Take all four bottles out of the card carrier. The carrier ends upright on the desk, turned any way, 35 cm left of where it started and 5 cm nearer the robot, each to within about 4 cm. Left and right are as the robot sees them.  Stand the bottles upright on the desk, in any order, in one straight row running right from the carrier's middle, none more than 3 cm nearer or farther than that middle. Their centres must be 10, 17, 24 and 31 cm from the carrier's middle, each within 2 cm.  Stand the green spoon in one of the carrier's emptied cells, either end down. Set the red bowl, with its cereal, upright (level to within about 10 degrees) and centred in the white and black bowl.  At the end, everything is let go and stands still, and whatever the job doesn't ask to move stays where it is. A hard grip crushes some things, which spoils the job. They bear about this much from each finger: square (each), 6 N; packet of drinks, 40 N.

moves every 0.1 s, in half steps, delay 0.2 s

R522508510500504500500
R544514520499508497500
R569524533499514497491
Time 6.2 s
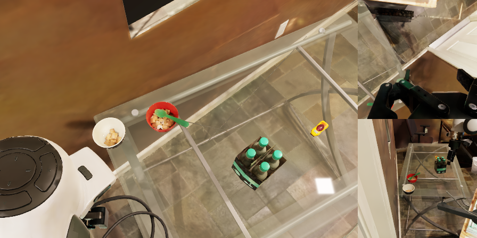C563 R444639267477597498403477496088e473581149

R586530543499518495491
R593534547499518495494
R571528536499512495500
R570526538501512494494
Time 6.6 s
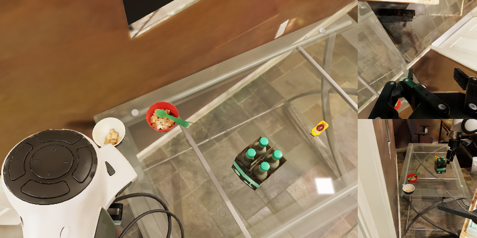C563 R452642271477597499403477503079e473579151

R576526541501512494494
R587526545501514494500
R576522537501512494500
R579522539500512493495
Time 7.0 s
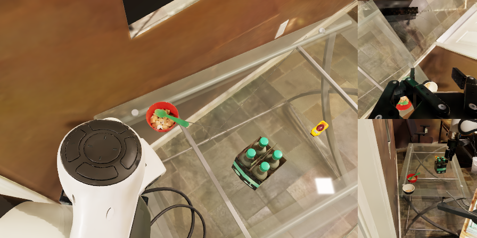C563 R462646276479598499403479511073e472578155

R582522542500512493495
R589522546500514493500
R576516541499512495500
R579518543499512495494
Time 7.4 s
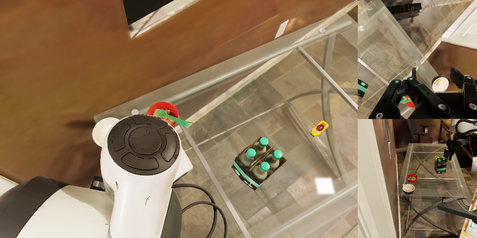C563 R472650280481598501404481518068e471576160

R583518548500512493494
R593520551500514493500
R579516543500512493500
R581518544497512494494
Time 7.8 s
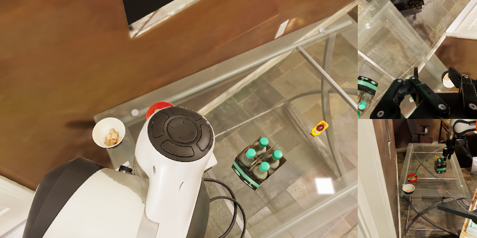C563 R483654285483598501405483526062e471574166

R582520545498512492494
R591522550498514492500
R579518543499512495500
R582520542499514495495
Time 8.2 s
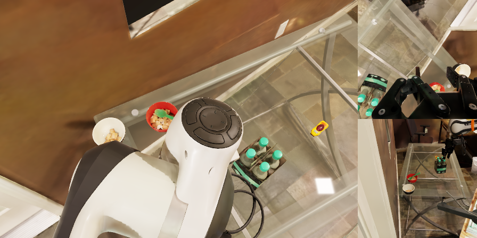C563 R493657290485599502407485533056e472573173

R585520544498514492495
R594522549498516492500
R580518541498514492500
R581520544497514494494
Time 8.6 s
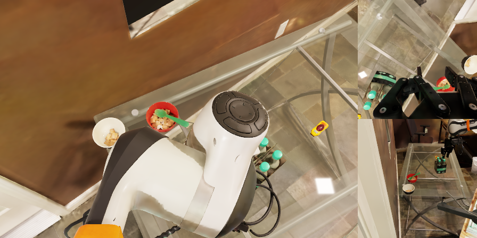C563 R504661295486599502409487539050e474572181

R584520546497516494494
R594522549498518492500
R582518542498516492500
R583520543497516494494
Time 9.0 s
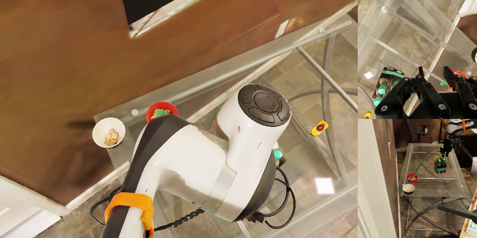C563 R514664300488599502412488545044e476572190

R584522546497518494494
R593522551498518492500
R579518543497516494500
R580520546497516494495
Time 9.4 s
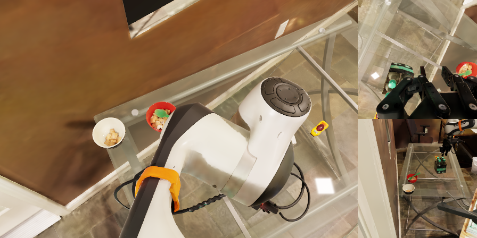C563 R525668305491600502415491552038e478573198

R583522548499518495495
R592524553499520495500
R578520545499516495500
R579522548499516497494
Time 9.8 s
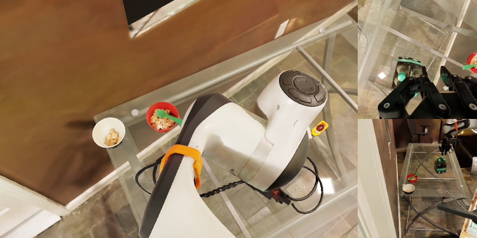C563 R535672310494600501419494558033e481575207

R578522552499518497494
R587524557500520496500
R573520549501518498500
R575522550501518498494
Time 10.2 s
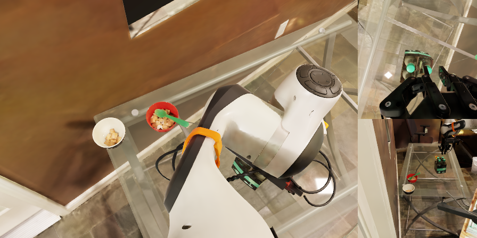C563 R546675315496600500423497564027e485579216

R573520549501516498494
R572518548499516497500
R565516544499514497500
R551514536500512500500
